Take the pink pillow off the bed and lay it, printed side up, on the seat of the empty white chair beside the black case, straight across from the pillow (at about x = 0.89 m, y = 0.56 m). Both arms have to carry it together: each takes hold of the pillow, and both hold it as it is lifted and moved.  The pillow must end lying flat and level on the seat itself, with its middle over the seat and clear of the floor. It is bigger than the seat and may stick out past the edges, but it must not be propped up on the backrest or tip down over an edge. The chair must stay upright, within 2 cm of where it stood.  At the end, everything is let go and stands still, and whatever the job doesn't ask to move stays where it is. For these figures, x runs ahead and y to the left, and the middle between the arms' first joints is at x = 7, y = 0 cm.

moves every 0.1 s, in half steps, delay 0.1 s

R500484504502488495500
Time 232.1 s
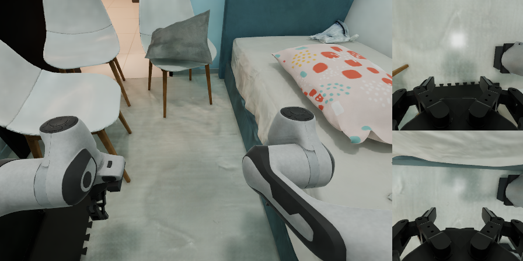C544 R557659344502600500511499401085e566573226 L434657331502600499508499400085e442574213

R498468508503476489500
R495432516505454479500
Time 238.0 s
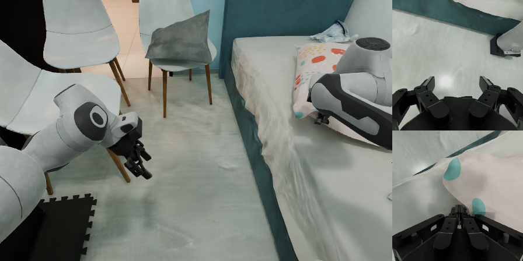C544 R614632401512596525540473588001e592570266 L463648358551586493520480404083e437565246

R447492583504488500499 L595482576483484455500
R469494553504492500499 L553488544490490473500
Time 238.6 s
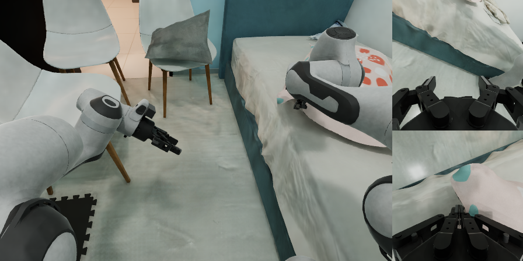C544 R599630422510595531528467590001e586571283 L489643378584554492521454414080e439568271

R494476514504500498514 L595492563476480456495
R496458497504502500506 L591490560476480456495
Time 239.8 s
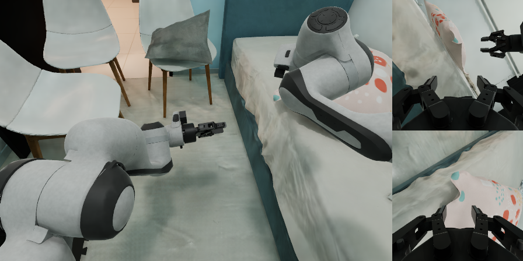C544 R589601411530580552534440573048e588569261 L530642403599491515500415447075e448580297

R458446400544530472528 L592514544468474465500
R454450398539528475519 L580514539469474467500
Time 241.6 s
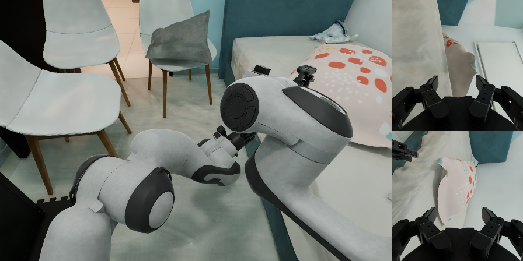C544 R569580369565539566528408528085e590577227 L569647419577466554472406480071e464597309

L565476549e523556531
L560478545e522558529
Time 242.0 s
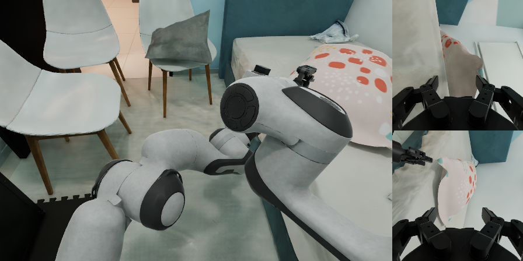C544 R569580369565539565528408528085e590577227 L582642428577466554472406481071e469606314

L530492518500500500460
L514498509500500500460
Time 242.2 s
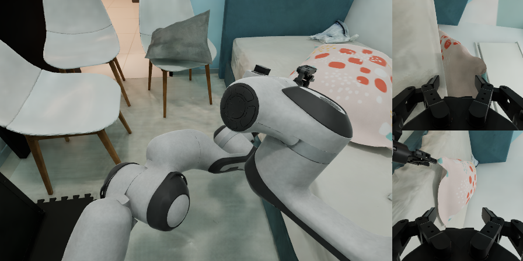C544 R569580369565539565528408528085e590577227 L585640431577466555472406480067e472611315

L501502506500500500460
L498502501500500500460
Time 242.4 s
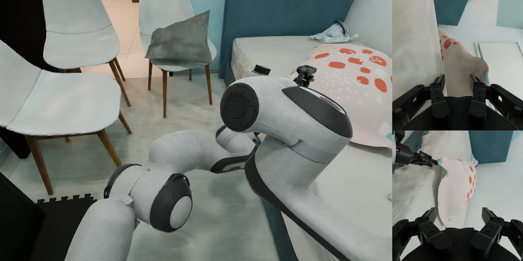C544 R569580369565539565528408528085e590577227 L587640432576466555472406480042e473613316

L502502499500500500463
L502500499500500500472
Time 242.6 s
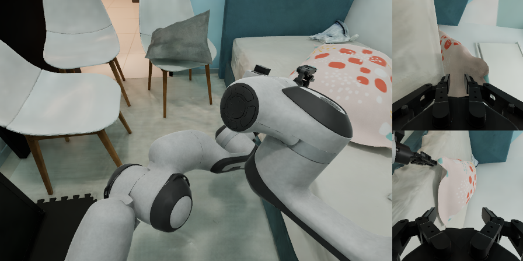C544 R569580369565539565528408528085e590577227 L587640432576466555472406481025e473613316

L500498500500500500479
L500498500500500500479
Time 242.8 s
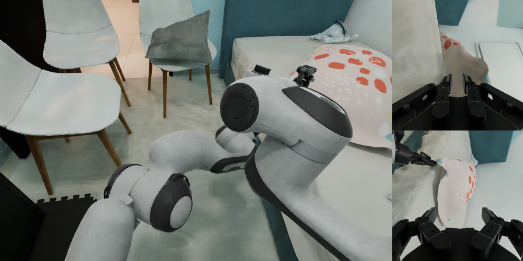C544 R569580369565539565528408528085e590577227 L587640432576466555472406481022e473613316

R496502500 L490498503500502500479
R494504501 L480498504
R488508504501500497500 L451498510
R487512505 L432500514502504499490
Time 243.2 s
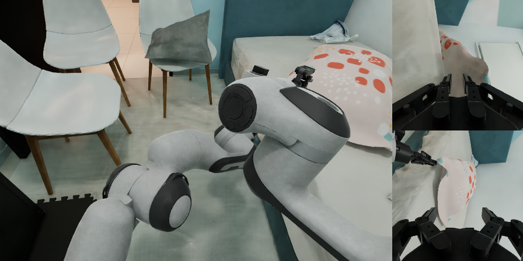C544 R568581369565539566527408528085e590577228 L585640433577467555473406481021e472612316

R482516505504498498500 L418498517
R480516506505496497500 L416498518501506497490
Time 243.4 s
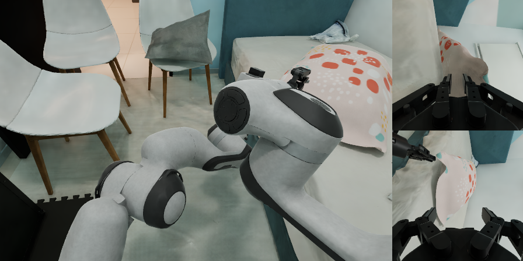C544 R566582370565538566527408528085e589576228 L577640435577467554472406481021e468609316

R480516506504496495500 L418496517499506498490
R482516505504498495500 L416496518500508500490
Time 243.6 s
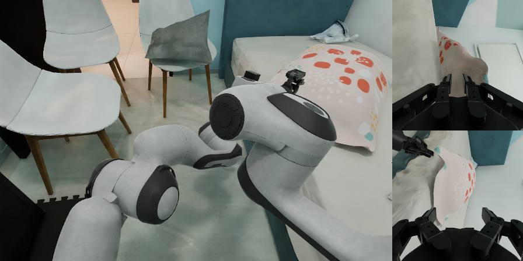C544 R565583371564537567526407527085e589576228 L571640437578466553472406481021e465607316

R480516506504498498500 L416496518502506499490
R480516506504496498500 L415498516502506499490
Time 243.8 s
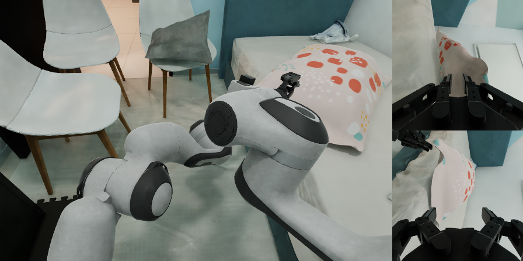C544 R563585371564536568524407526085e588576229 L563640439579467551472406482021e462605317

R480516506504496498500 L417500515e455490506
R480514506505496497500 L417498515499506498490e455492506
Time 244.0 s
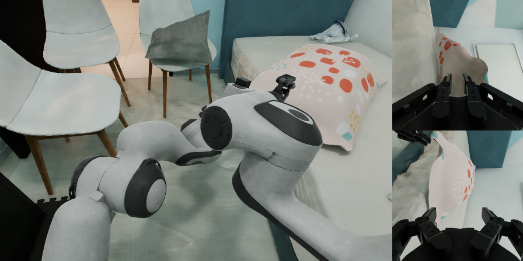C544 R560587372563535569523406526085e587575229 L552640441580466550471406482021e457604317

R480514506 L418496517
R482514505503498496500 L422496515501506497490
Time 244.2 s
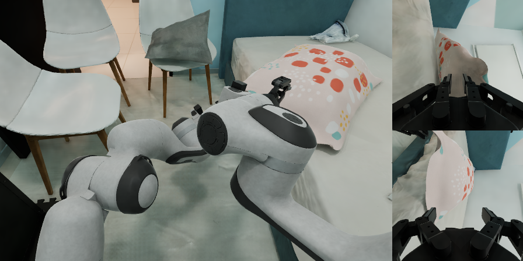C544 R558589373563533570522406525085e587575230 L543640443581466549471406483021e453603318

R486510503 L444496510
R490508503504498498500 L460496506
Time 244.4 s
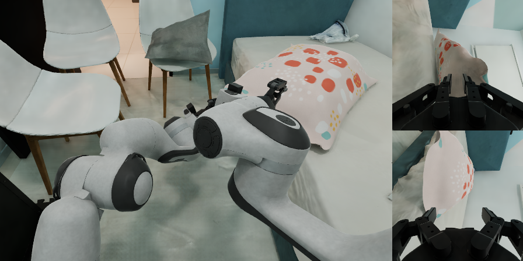C544 R556590373563532571521405525085e586574230 L536640445581466547471406483021e450603318

R496504502 L485498501
L496498497
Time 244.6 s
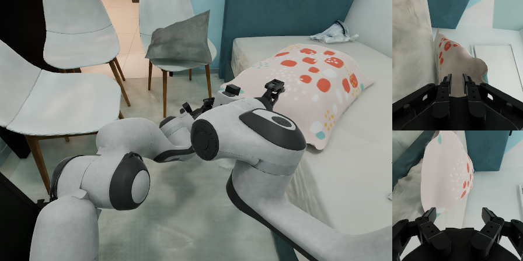C544 R556590373563532571521405524085e586574231 L533640446581466547470406483021e448603318

hold
hold
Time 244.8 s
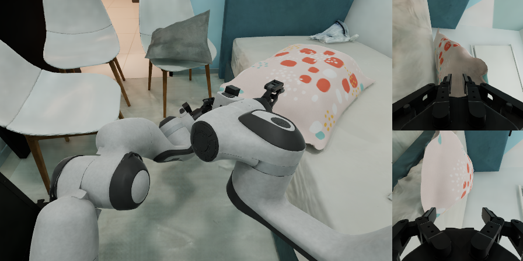C544 R555591374563531571520405524085e586574231 L533640446581466547470406483021e448603318

hold
hold
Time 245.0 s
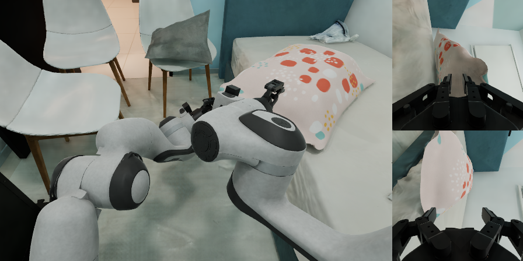C544 R556591374562531572520405524085e586574231 L533640446581466547470406483021e448603318

hold
hold
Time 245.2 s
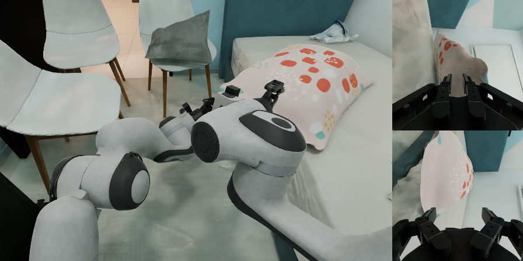C544 R556591373562531572520405524085e586574231 L533640445581466547470406483021e448603318

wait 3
R503514501504500495500
R505528504508500494500
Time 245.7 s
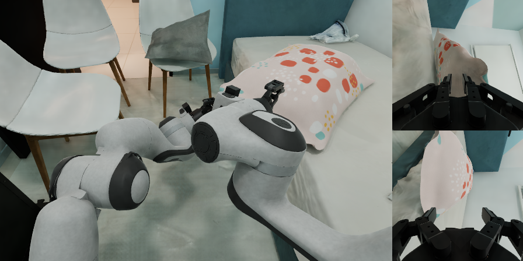C544 R556591373562531572520405524085e586574231 L533640445581466547470406483021e448603318

R509562509516502487500
R514578513520502482500
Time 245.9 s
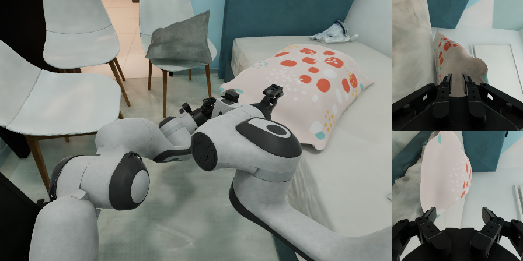C544 R556595374564526573517403520085e586574231 L533640445581465547470406483021e448603318

R517594518523502479500 L501498502500502500540
R517594518523500479500 L501498502500502500540
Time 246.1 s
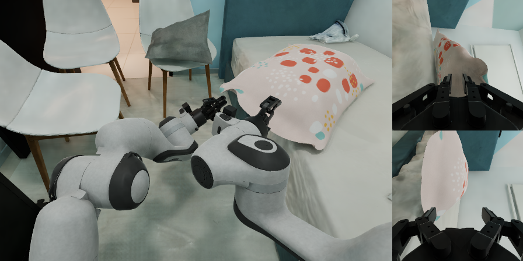C544 R558604375566516574510401512085e583573231 L533640445581465547470406483021e448603318

R518586520524502478500 L501500502501502502540
R518588520525502480500 L503508501499500503540
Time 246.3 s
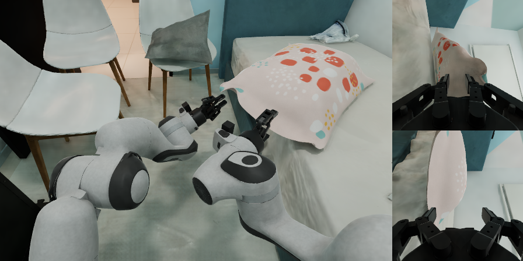C544 R560613377566505575503400504085e578571235 L532639445581465546469406483035e448603318

R520588525525502480500 L506506499499498503540
R524588528523502479500 L508504498500494500536
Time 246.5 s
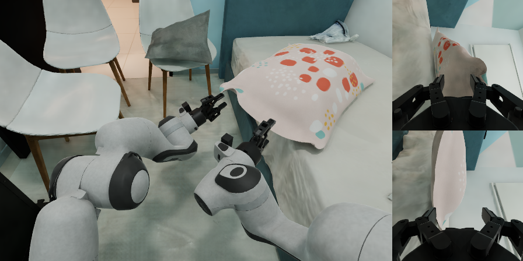C544 R562623379567493574495400495085e572568242 L533639445582465546470406483054e448603318

R532580535524502478500 L512500496502490499527
R536576542524502478500 L516500491503486496517
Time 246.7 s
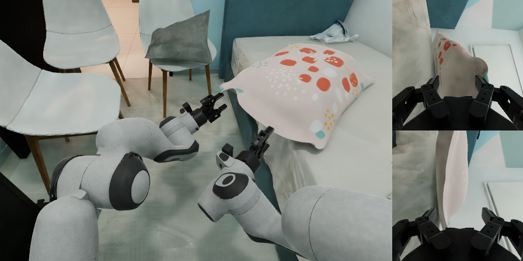C544 R564631381566482573487402487085e565566254 L533639445580465548470406482073e449603318

R548554556524502481500 L518498491503484496508
R556536565522502481500 L520500491503482496500
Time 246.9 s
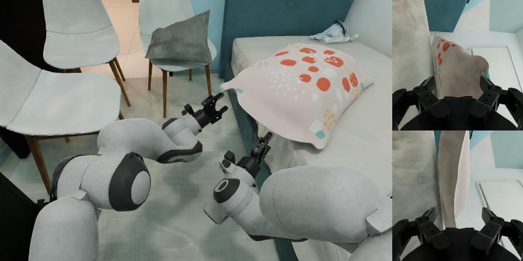C544 R569639385564470570479405479085e558566270 L535639445577463551469407480085e449602317

R558506566516502487500 L520500491503480496500
R555494559510502493500 L522498490503480496500
